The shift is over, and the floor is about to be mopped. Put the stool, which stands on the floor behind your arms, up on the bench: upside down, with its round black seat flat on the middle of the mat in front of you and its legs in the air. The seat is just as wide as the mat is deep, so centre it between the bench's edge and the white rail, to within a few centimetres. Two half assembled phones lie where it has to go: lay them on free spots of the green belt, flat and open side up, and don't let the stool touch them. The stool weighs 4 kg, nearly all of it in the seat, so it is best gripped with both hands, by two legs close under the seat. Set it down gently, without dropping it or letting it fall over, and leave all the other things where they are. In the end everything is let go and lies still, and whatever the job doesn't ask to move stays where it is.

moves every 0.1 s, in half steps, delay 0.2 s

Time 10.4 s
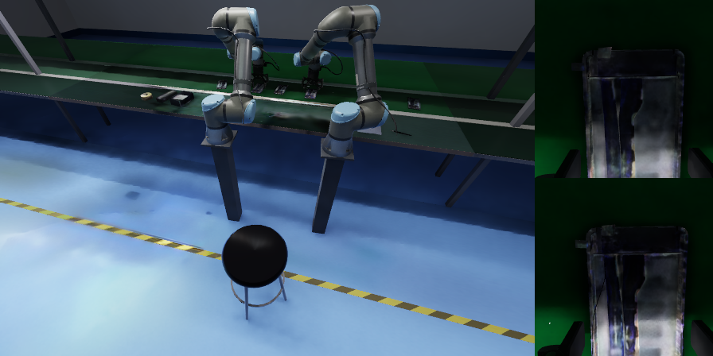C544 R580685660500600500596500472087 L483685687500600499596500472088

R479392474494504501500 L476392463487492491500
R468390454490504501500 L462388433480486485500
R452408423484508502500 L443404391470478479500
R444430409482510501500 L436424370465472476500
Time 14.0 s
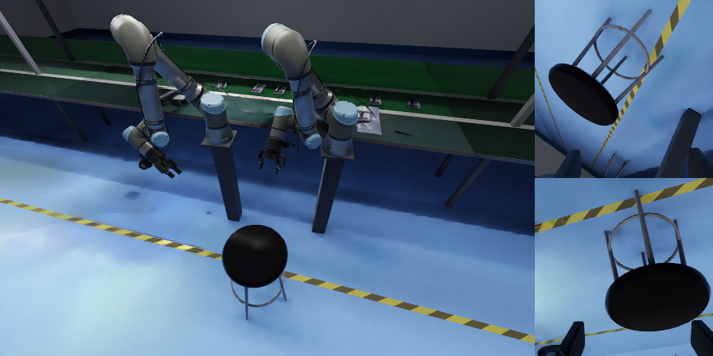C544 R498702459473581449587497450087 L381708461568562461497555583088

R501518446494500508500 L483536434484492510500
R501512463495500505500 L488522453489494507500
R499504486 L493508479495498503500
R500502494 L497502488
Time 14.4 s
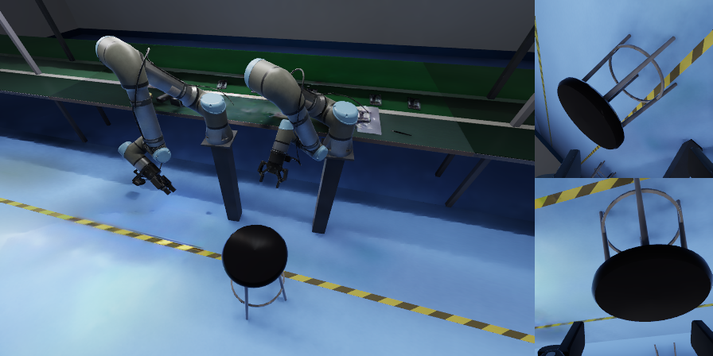C544 R498706448469578446587500450087 L378716447566563458488563576088

hold
hold
hold
hold
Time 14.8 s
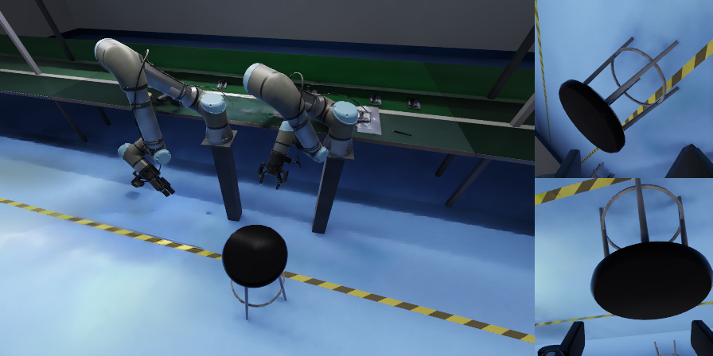C544 R498707446468577445587500450087 L378717445565563458487564575088

R500502492500498498500 L503502497500500498500
R502506483499496496500 L505506497500502494500
R503512456498488492500 L516516490499504486500
R507516436497480488500 L525524485499506480500
R521520404495468489500 L544540477497508466500
R535524384494460491500 L556550469497510457500
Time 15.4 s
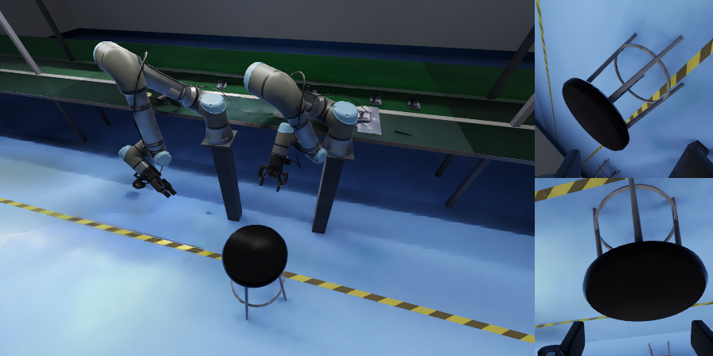C544 R499708442474578443589497454087 L380718444568559457491565575088

R558532370491452506500 L567560462496514450500
R569540373488450517500 L569560462495516448500
R581548387485452531500 L565560463497516449500
R578550400483458537500 L562556466498514453500
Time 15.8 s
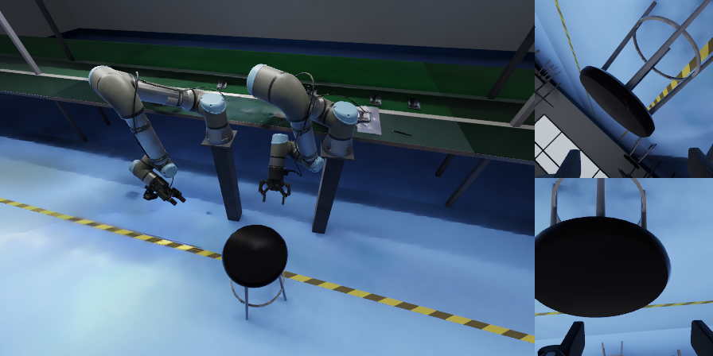C544 R506713421490576435597494479087 L390727438578538450515566573088

R578550416480464542500 L558552469500512459500
R574548426478470545500 L555550472498510461500
R572548434472476546500 L553550472499510463500
R571550439469478549500 L553550472499510465500
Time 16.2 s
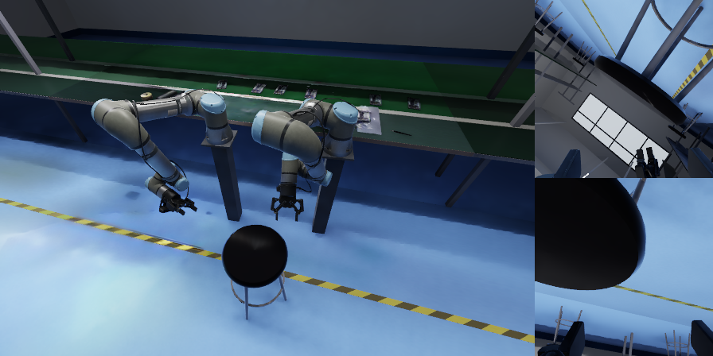C544 R522723401491564423598521506087 L403738431581511442543557570088

R568556444458484548500 L555552472501510465500
R566562444454488547500 L557552471501510465500
R559568454446498538500 L557552471501508465500
R552568462444504533500 L555552472500508467500
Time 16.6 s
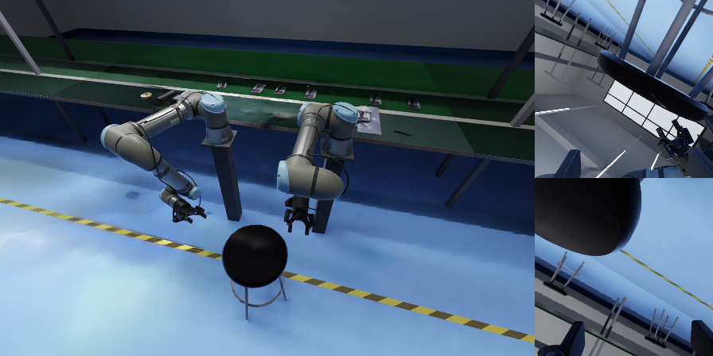C544 R533731391485543411587548508087 L411746427578495437557548567088

R538566478443510519500 L551548475501506471500
R527564485445512512500 L549546475502506475500
R511566495446518499500 L547544476500504477500
R501566498447520493500 L547544476500504475500
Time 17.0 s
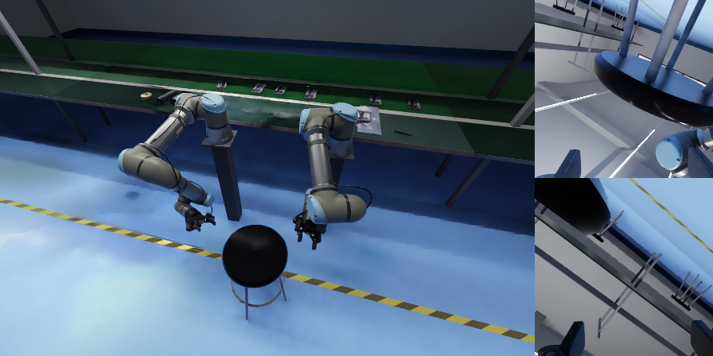C544 R542743385477506403577562486087 L421755422572480434569534564088

R486568503450524482500 L547542476500502477500
R476568504451526477500 L547540476500502477500
R464570503451530469500 L549538475498502478500
R453570502452532465500 L551536475497500478500
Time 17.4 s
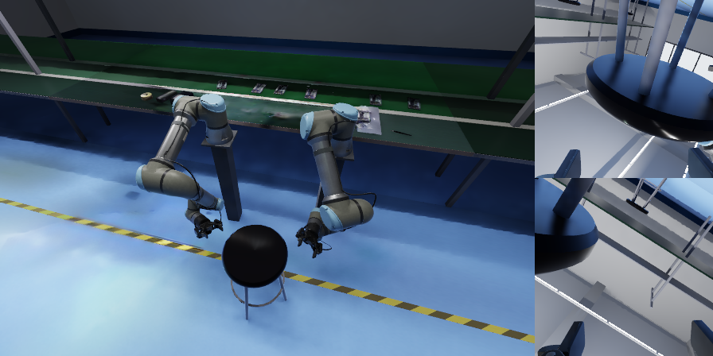C544 R540757384461473412576544452087 L431764416566468432575522562088

R440564501453534460500 L555532472497498478500
R432556501455534460500 L555528472497498480500
R431538503461530467500 L547520476498498482500
R433526505469526475500 L540514480497498486500
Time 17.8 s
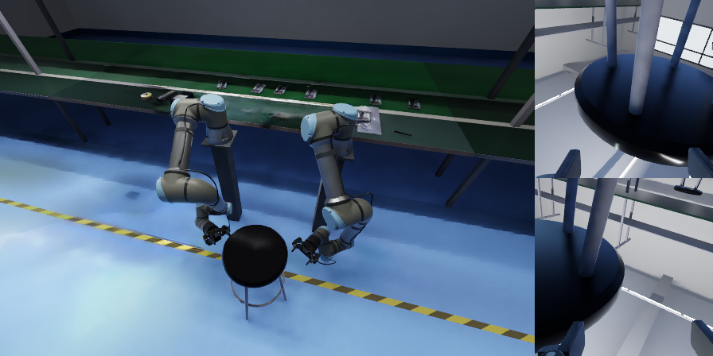C544 R532768384439462431571513431087 L439769412562459433577514562088

R452514506480518485500 L525508485498498490500
R466508504487514491500 L518506491499500494500
R486502501495506495500 L507504496
R494500500 L506502499
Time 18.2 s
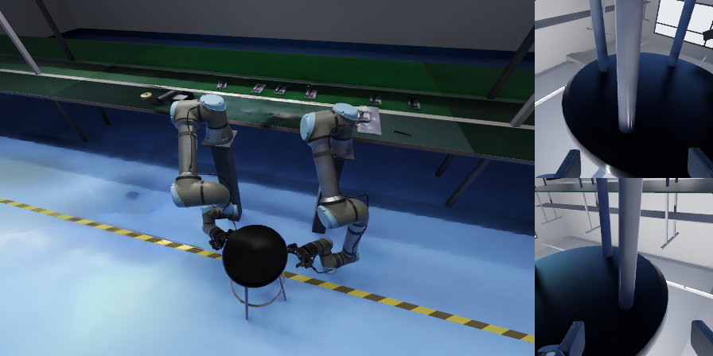C544 R521772385424461448560489420087 L446771409559453434577508563088

hold
hold
hold
hold
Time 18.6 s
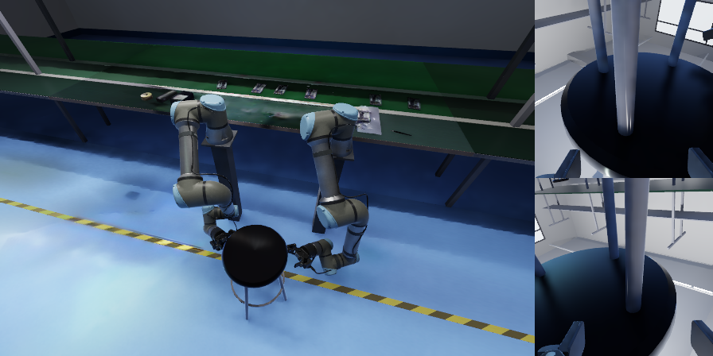C544 R520773386422461450558487420087 L447772408558452434578508563088

R487494489 L507498488
R472490480 L516492473
R453486471 L525486459
R447488470 L529482451
R442486467 L532482449
R444484467 L534480448500498500500
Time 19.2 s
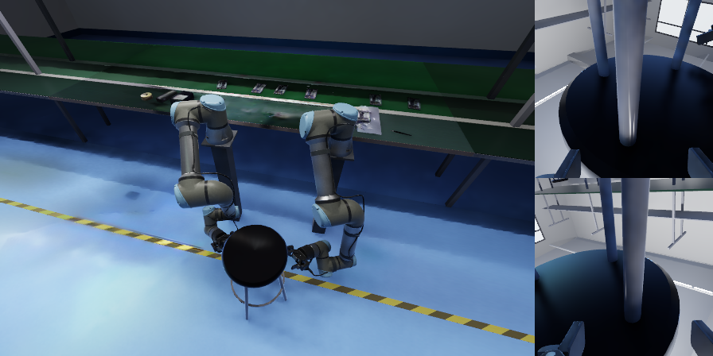C544 R513770381422461451558486420087 L450770403558453434578508563088

R444480467 L537476449
R446478466 L537472451
R466486480 L525482469
R485494491 L511492487
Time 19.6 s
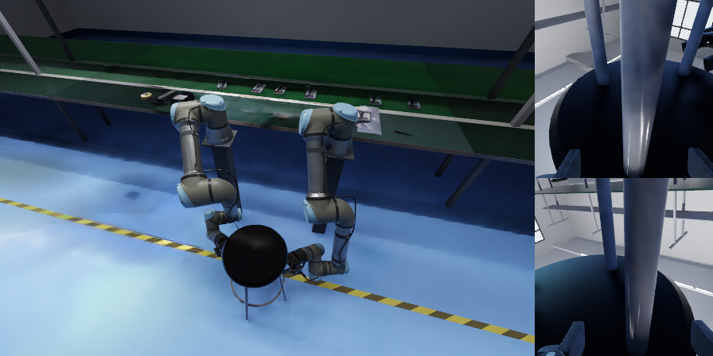C544 R503767374422461451558487420087 L457766394559453434577508563088

hold
hold
hold
R500500500500500500460 L500498498498500499460
R500500500500500500460 L500498500498500499460
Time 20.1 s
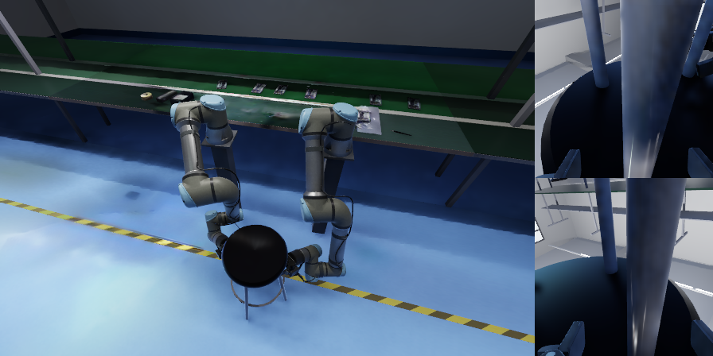C544 R501766373422461450558486420087 L458765392559453434577508563088

R500500500500500500460 L500500500500500500460
R500500500500500500460 L500500502502500500460
R500500500500500500460 L500500498500500500460
R500500500500500500461 L500498498498500500460
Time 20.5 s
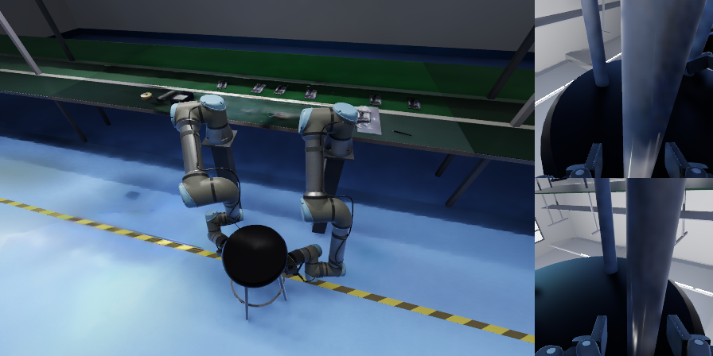C544 R501766373422461450558486420049 L458765392559452434577508563050

R500500500500500500476 L500500498500500500475
R499500502500502500484 L498500499500502500485
R500500502500500500484 L498500499500500500485
R500500502500500500484 L498500499500500500485
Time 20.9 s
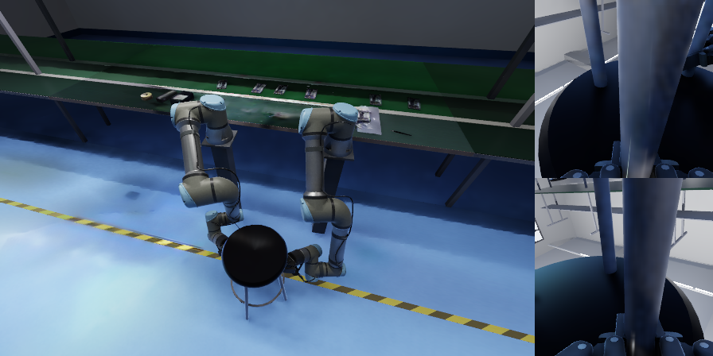C544 R501766373422461450558487420021 L459765392559452435577508563021

hold
hold
hold
hold
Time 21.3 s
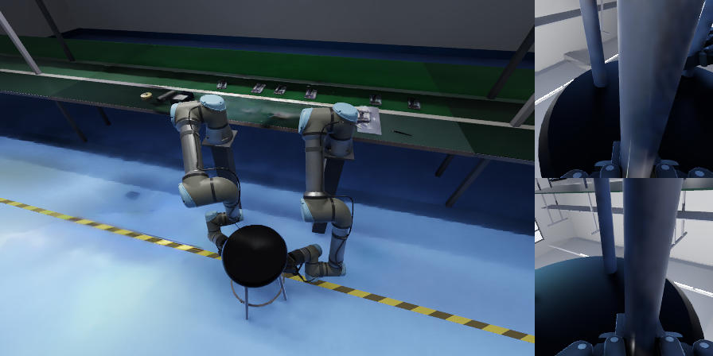C544 R501766373422461450558487420021 L459765392559452435577508564021

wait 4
R498498500 L498498499
hold
R498494500 L498494499
R498490500 L498490499
R498484500 L500484498
R500480498 L501478496
R501476496 L501472496
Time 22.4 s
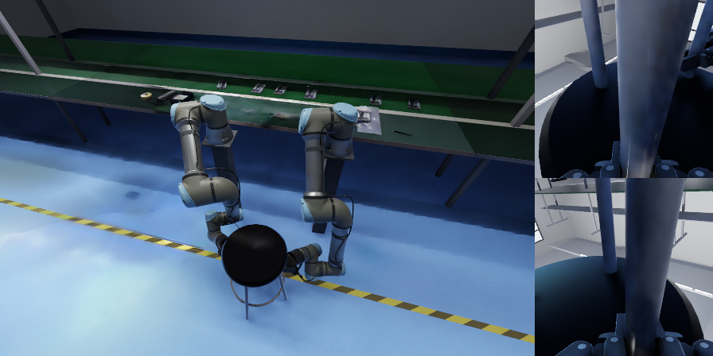C544 R501766374422462450558487420021 L458765392559453434577508564021

R501476496500500500490 L501470496500500498490
R500474494 L500468494
R500472494502498500490 L500468494
R502470493 L502466491500498498490
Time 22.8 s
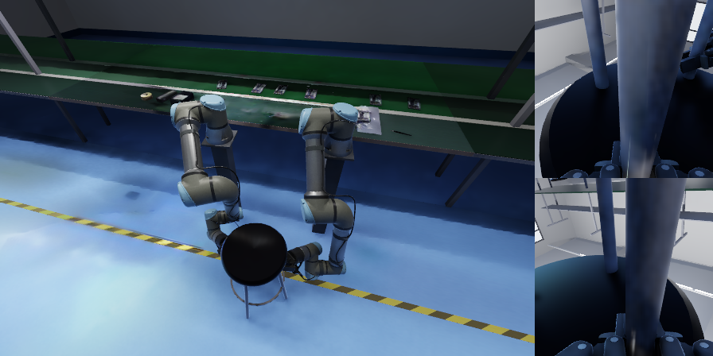C544 R501762374422462450558488419021 L458762392559453434577507564021

R502470493502498500490 L500466494
R500470494 L500466492502498500490
R500470494502498500490 L500466492502498500490
R502468493502496500490 L499464490
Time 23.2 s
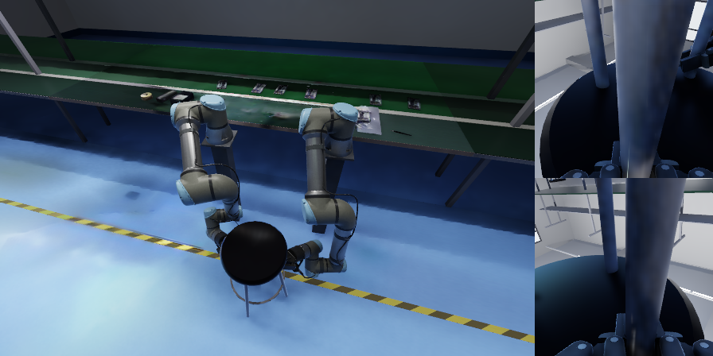C544 R501758373422463449558489420021 L458757391559454434576505564021

R502468493504496499490 L501466489501496498490
R502468491504498499490 L501464489503496497490
R500468492504498499490 L499464490503496497490
R500466492503496497490 L499464490504498499490
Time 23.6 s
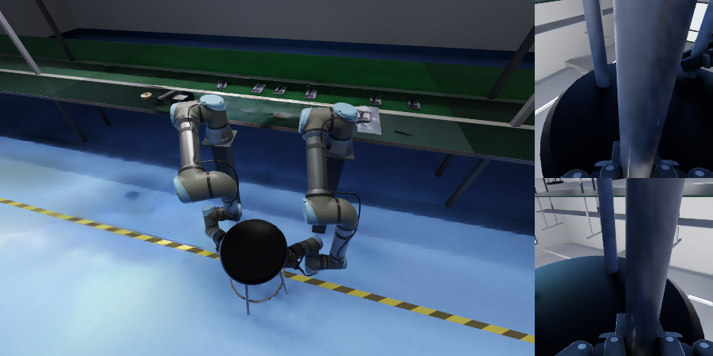C544 R501753373423465446560491420021 L458752390560455433576503565021

R500464492503496497490 L499464490504496499490
R502464491506496499490 L501462487506496499490
R502466491506496499490 L501462487505496497490
R502464493506496499490 L501462487506496499490
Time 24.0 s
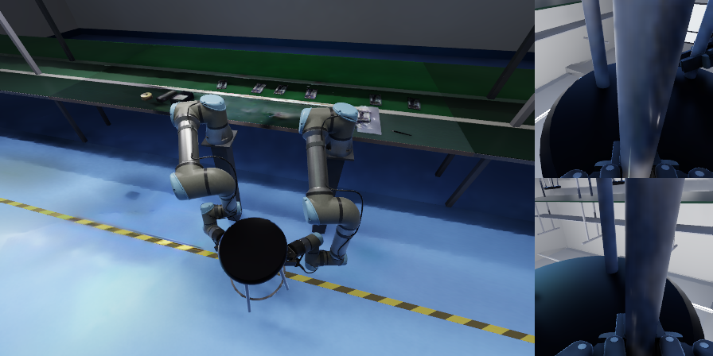C544 R501747372423469444561493421021 L458746388561458433574499567021

R500464492506496499490 L499462488506496499490
R500462492506496499490 L499460488506496499490
R502464491506494499490 L499460488505496497490
R502462491506494499490 L500458485505494497490
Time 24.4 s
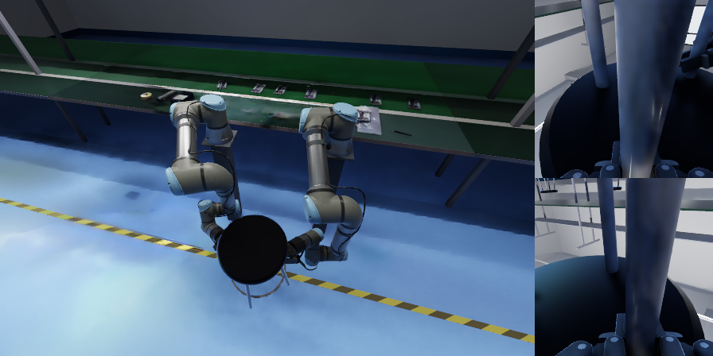C544 R501743371424472441563496422021 L457741387562460432573496569021

R502462491508494498490 L500458485508494498490
R502462491508496498490 L500458485508494498490
R502462493508496498490 L500458485508496498490
R502460493508494500490 L500458485508494498490
